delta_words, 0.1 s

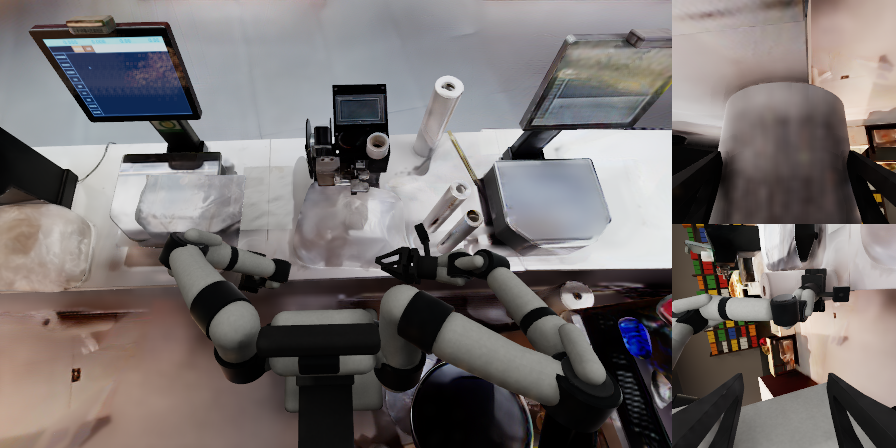R 113 848 208, -92 35 17, 34 94 -7, 58. L -319 1144 250, -61 78 10, -12 3 -99, 84. Camera 1208, -1 94 35, 100 1 0

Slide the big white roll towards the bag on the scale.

R right 0 open 1 L left 17 up 3 away 4 tipaway 2 cw 5 close 2
